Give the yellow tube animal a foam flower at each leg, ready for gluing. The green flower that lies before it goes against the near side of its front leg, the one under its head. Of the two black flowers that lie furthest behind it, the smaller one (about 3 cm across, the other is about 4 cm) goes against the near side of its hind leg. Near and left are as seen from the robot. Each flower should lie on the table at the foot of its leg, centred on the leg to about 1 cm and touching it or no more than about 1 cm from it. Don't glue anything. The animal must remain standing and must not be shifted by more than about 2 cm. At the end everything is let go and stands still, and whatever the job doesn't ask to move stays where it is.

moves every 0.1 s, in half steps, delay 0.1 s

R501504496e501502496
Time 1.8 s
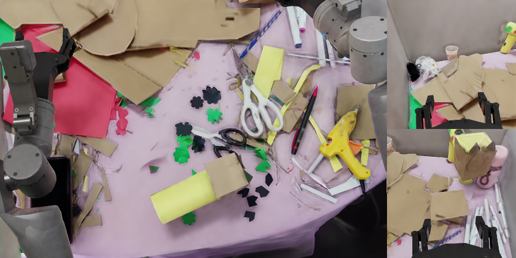C578 R542708363470557576593499537073e592698243 L436711337494528596600500506072e456706196

R500516488500498502500e504506480
R503534474501498504500e508510461
R506552458501496506500e514514440
R507566442501494506500e518512422
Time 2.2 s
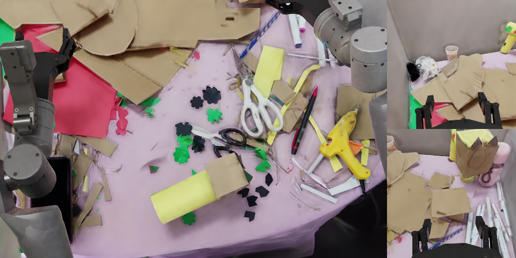C578 R542713359467555576592501539073e594699236 L436711337494528596600500506072e456706196

R513574427501494504500e521510406
R516580409501492504500e522502392
R518580391501488504500e524494380
R518578377500486502500e527482375
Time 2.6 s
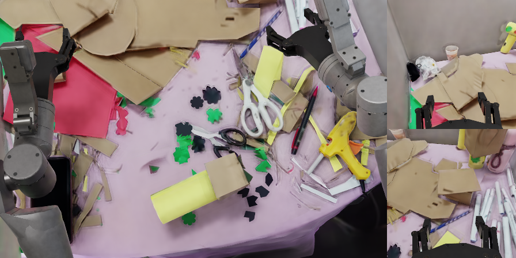C578 R544727342460551576589503546073e598699216 L436711337494528596600500506072e456706196

R519572363500482500500e527468373
R517564353500480498500e525454373
R517556342499478496500e525442376
R515546336497474495500e523430384
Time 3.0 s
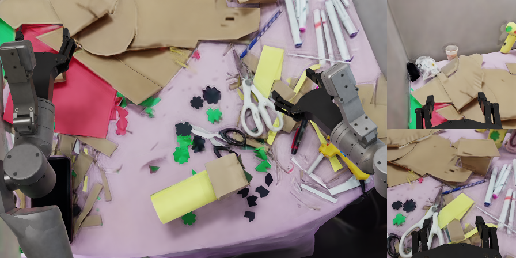C578 R547738314449550570581501559073e603691192 L436711337494528596600500506072e456706196

R513536335495472493500e521422394
R510528337495472493500e519416406
R505518344495472495500e514416419
R505512354493472495500e511418433
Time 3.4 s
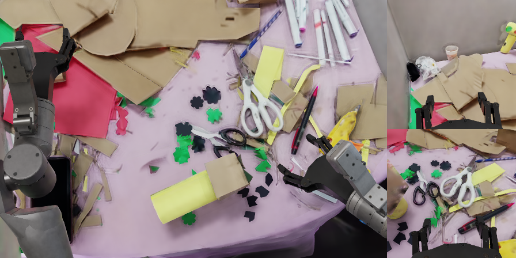C578 R548743282437553557567498575073e607677174 L436711337494528596600500506072e456706196

R505504373493474495500e509426447
R505500393495478495500e508436461
R504498421496484497500e505450473
R502498451496490499500e501470484
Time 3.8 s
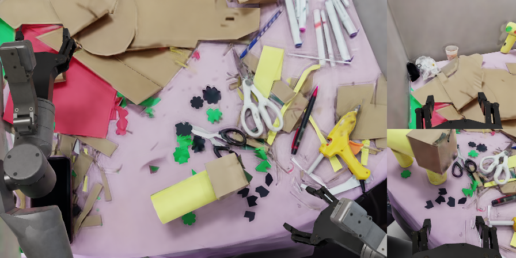C578 R548744260431557544554499584073e609665165 L436711337494528596600500506072e456706196

R502500480e499488494
hold
hold
hold
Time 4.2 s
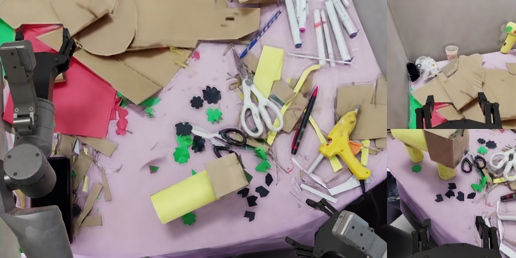C578 R548744258430557543552500585073e608662164 L436711337494528596600500506072e456706196

hold
R484502501500502500466
R465504501500502500466
R440502502500502502476
R428504504500502502493
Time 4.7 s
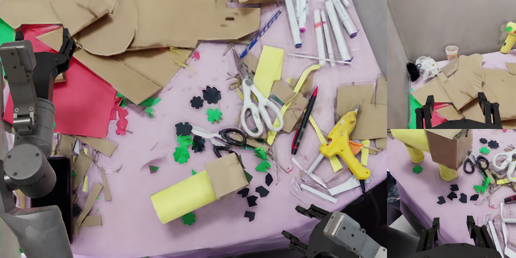C578 R543745258431558543553500585040e606664163 L436711337494528596600500506072e456706196

R444500503
R444502503
R434508503502502500500
R424506503
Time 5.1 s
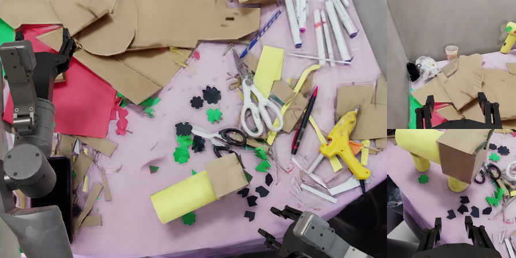C578 R531746258432558544554499584039e602668164 L436711337494528596600500506072e456706196

R424508503e487530516
R424510503500502502500e490532520
R424512501
R426512502500502502500
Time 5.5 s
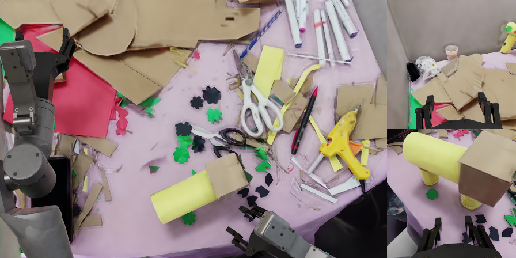C578 R516749259432558545555499584039e598674166 L436711337494528596600500506072e456706196

R436512504
R447510502e501528525
R465506503e517524528
R471508500
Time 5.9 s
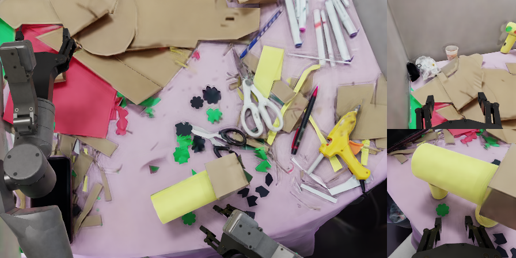C578 R506751259432558546556500583039e594679169 L436711337494528596600500506072e456706196

R475510501
R477510502
R479508502e510516520
R484506501500502500500e516516522
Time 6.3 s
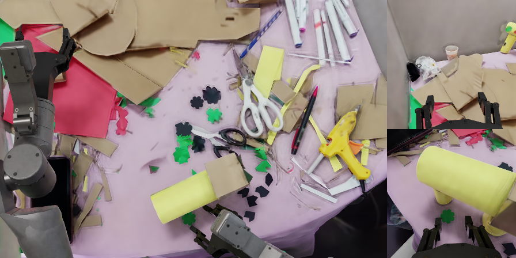C578 R502753260432557546556500583039e594682172 L436711337494528596600500506072e456706196

R488504498
R488506498
R489510502
R489510504e509514518
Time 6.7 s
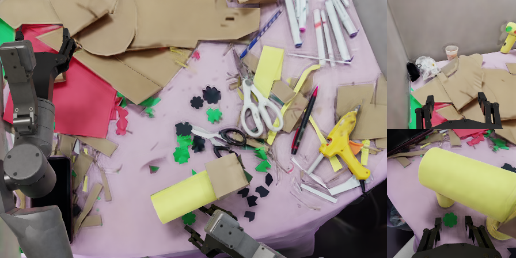C578 R500754260433558546556500583039e595684174 L436711337494528596600500506072e456706196

R493506503e511510516
R496504497
hold
hold
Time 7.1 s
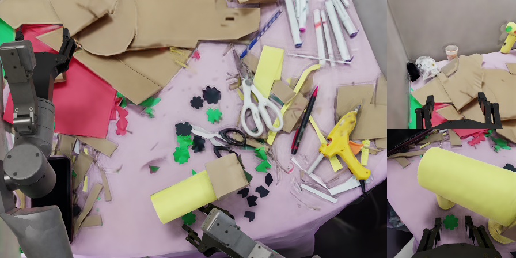C578 R499755260433557546556500583039e596685176 L436711337494528596600500506072e456706196

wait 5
R498504502
R496510501
R494514501
R492514500
R491512502e507510518
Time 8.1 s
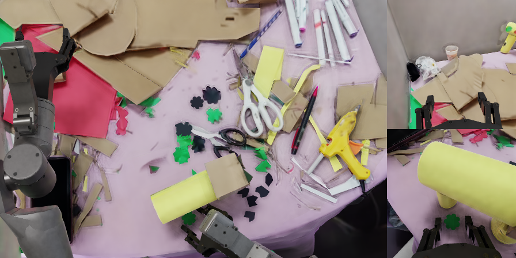C578 R498758260433558546556500583039e596686177 L436711337494528596600500506072e456706196

R493510503e511510518
R498510500
R498508500
R500504500500500500481
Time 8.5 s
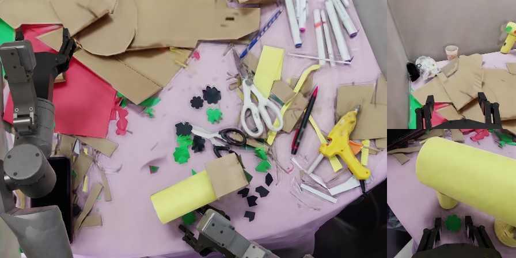C578 R497759260432557546556500583039e596688179 L436711337494528596600500506072e456706196

R500502500500500500481
R502502498500500500487
R502502500500500500493
R502502500498500500493
